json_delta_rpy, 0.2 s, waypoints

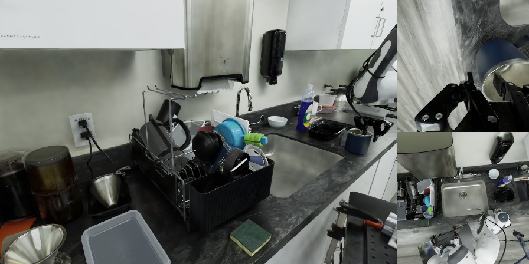R 148 -593 89, -10 -21 -97, 90 -44 0, 40. Camera 246 554 446, 55 -76 -35, -81 -59 -1

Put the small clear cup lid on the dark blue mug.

{"arm": {"position": {"x": 6.9, "y": 13.2, "z": 36.0}, "rotation": {"roll": 0.4, "pitch": 0.1, "yaw": 0.5}}}
